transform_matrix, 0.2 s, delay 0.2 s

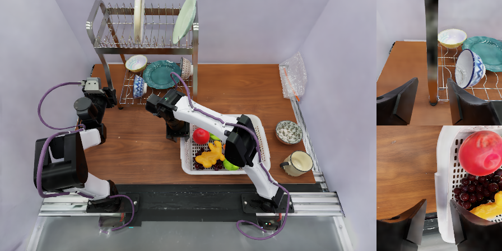R 242 40 107, 18 -15 -97, -2 -99 15, 40. L 437 360 178, 100 0 -3, 0 -100 3, 47. Camera -115 13 857, 49 0 -87, 0 -100 0
right matrix: 0.983 -0.017 0.184 0.242 0.011 -0.989 -0.150 0.040 0.184 0.149 -0.972 0.107; gripper: 0.040
left matrix: 0.034 0.000 0.999 0.437 0.031 -1.000 -0.002 0.360 0.999 0.031 -0.034 0.178; gripper: 0.047

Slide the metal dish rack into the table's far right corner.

right matrix: 0.881 -0.017 0.474 0.254 0.067 -0.985 -0.161 0.034 0.469 0.173 -0.866 0.176
left matrix: 0.037 0.000 0.999 0.436 0.032 -1.000 -0.002 0.360 0.999 0.032 -0.037 0.177; gripper: 0.048
